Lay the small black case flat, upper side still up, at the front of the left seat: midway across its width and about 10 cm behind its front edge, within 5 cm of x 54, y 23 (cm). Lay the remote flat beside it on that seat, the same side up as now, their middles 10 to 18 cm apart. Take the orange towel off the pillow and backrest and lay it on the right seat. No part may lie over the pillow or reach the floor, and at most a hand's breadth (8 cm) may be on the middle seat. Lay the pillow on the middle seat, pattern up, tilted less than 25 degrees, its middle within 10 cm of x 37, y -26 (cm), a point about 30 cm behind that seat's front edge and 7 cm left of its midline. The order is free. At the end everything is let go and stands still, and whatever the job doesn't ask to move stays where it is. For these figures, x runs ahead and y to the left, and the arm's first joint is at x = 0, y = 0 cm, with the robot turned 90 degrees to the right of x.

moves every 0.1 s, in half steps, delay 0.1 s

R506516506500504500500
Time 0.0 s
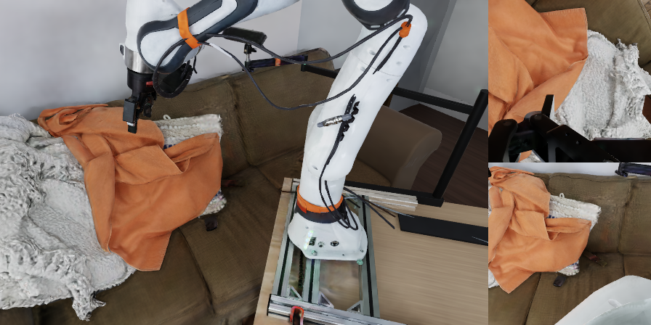C536 R432609444475597503482498402088e560515412

R512530510500508500500
R521556519500512500500
R527570525498516499500
R538592534499522497500
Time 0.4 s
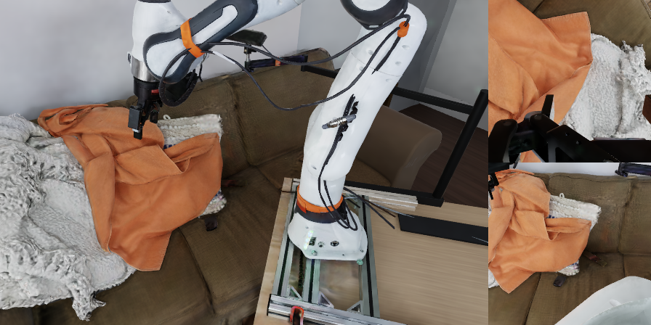C536 R437620447477597503474497404088e558515413

R541606539499524497500
R545618541499526497500
R544620543498528499500
R545620544499528497500
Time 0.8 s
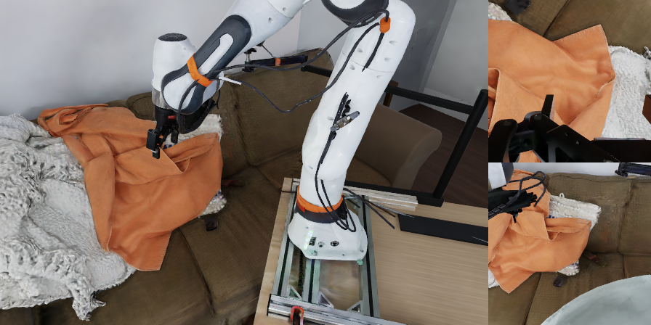C536 R445640455480598506457497410088e551516415

R546620542499528497500
R546620542499528497500
R545622544498528499500
R544620543498528499495
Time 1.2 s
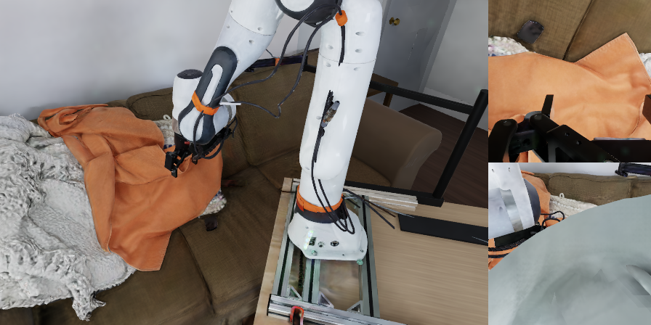C536 R457669465485598508437497422088e532520425

R544620543498528499495
R543620544499526497495
R543622544499526497500
R535624545498528499500
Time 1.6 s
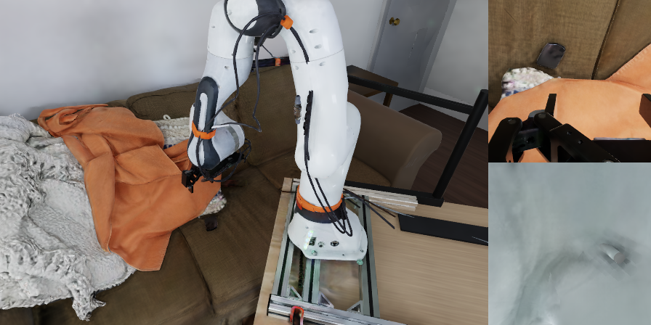C536 R468694474489599510422498437083e512533439

R530624541498528499500
R519622541497528498500
R510620540497526498500
R495616537498526499500
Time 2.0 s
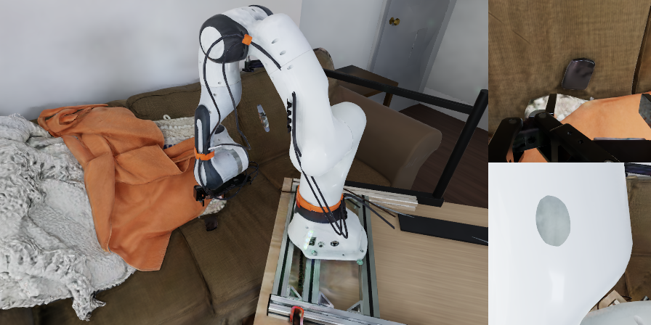C536 R474717481493599510412499453082e501552453

R494616539499526497500
R488600530499520497500
R487582527499516497500
R491554521498512499500
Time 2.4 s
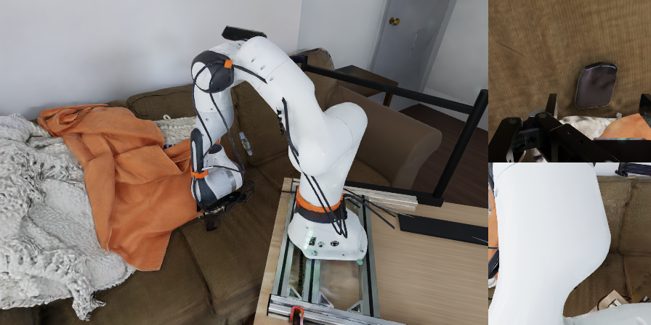C536 R473741488497599509405500469082e493574461

R493540514500510500500
R496518507
R497506501
hold
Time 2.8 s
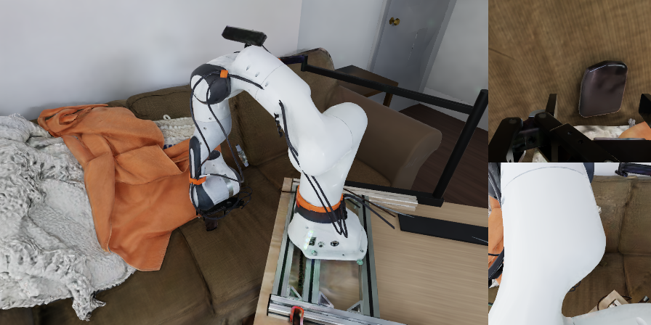C536 R473746490497600509404500474082e492580463

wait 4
R495510497498500499491
R488520492498500499491
R487528494498502499489
R489530498
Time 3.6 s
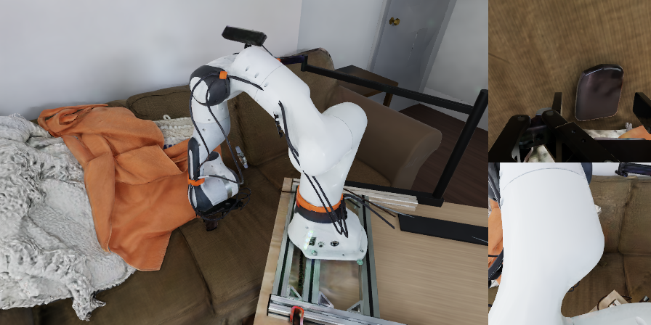C536 R471749488498600509403500474073e491582462

R496526502
R498524503
R499524502
R499524504
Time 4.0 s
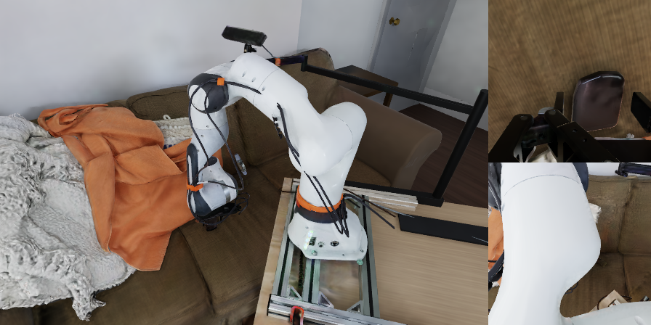C536 R471753488498600509403500474070e490587462

R497512505500500500460
R498502503500500500460
R499498502500500500460
R503500499498500499460
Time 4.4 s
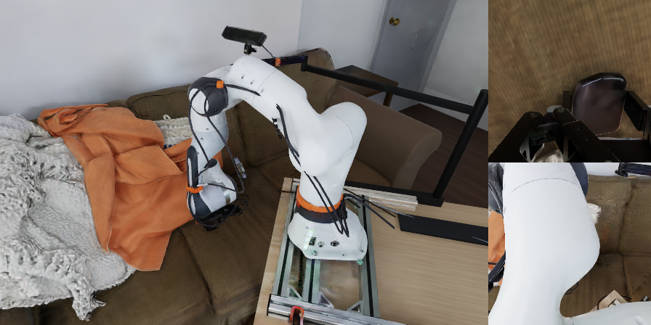C536 R470754489498600509403500474053e490589462

R503502499500500500460
R502502501500500500460
R502502501500500500460
R506490487
